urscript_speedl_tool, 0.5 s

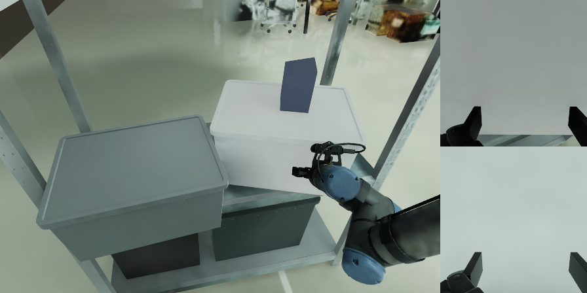R 1090 341 -800, 46 88 7, 17 -1 -99, 87. L 302 655 640, 13 64 76, 99 1 -17, 87. Camera 761, -1 64 77, 100 2 0

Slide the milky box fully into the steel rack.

speedl(in_tool([0.000, 0.000, 0.000, 0.00, 0.00, 0.00]), a=5) # right
rq_move(2) # right
speedl(in_tool([0.056, 0.043, 0.066, 0.16, 0.00, -0.14]), a=5) # left
rq_move(0) # left
